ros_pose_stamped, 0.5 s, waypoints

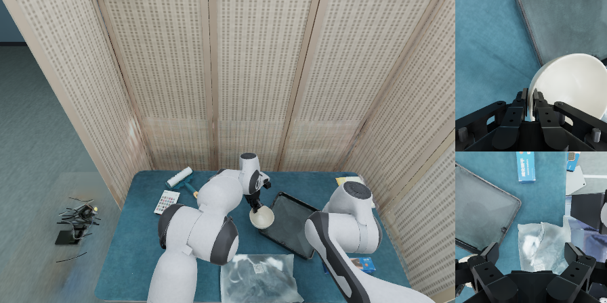R 334 -245 314, 1 2 -100, -100 1 -1, 85. L 573 -36 109, -20 -16 -97, -76 -59 26, 6. Camera -50 78 1161, 69 3 -72, 5 -100 1
right_pose: {position: {x: 0.3340, y: -0.2454, z: 0.3137}, orientation: {x: -0.705, y: 0.709, z: 0.006, w: 0.010}}
right_gripper: {position: 0.0849}
left_pose: {position: {x: 0.5734, y: -0.0356, z: 0.1094}, orientation: {x: 0.891, y: -0.435, z: -0.058, w: 0.117}}
left_gripper: {position: 0.0060}

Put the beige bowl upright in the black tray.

left_pose: {position: {x: 0.5877, y: -0.1782, z: 0.1035}, orientation: {x: 0.952, y: -0.275, z: -0.039, w: 0.132}}
left_gripper: {position: 0.0002}
